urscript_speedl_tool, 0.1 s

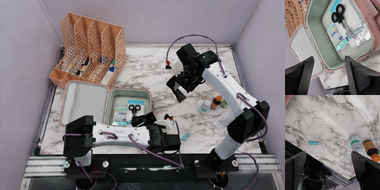R 197 761 452, -18 97 17, 68 0 73, 86. L -13 814 324, -13 57 81, 46 76 -46, 61. Camera 968, 1 87 50, 100 -1 0

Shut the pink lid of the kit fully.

speedl(in_tool([0.000, 0.000, 0.000, 0.00, 0.00, 0.00]), a=5) # right
rq_move(7) # right
speedl(in_tool([-0.020, -0.156, 0.013, -0.06, -0.30, -0.45]), a=5) # left
rq_move(0) # left
